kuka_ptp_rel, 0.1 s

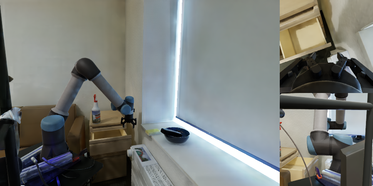R joints -215 -62 112 -144 -76 -60, 577 -171 41, 20 16 -97, 43 -90 -6, 78. Camera -476 -811 530, 89 44 -14, 45 -89 1

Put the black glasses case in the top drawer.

PTP_REL {A1 -1.54, A2 -0.39, A3 -3.62, A4 4.48, A5 -0.92, A6 2.33}
GRIP(78.3)
